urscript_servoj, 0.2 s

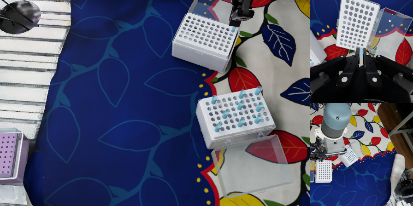R joints -31 -71 85 -103 -90 -26, 579 -216 95, -1 0 -100, -6 -100 0, 9. Camera 706 218 564, 3 -45 -89, -100 -7 0
servoj([-0.5376, -1.2433, 1.4911, -1.8007, -1.5694, -0.4530])
rq_move(229)

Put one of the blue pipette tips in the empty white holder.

servoj([-0.5372, -1.2373, 1.5059, -1.8203, -1.5700, -0.4521])
rq_move(255)
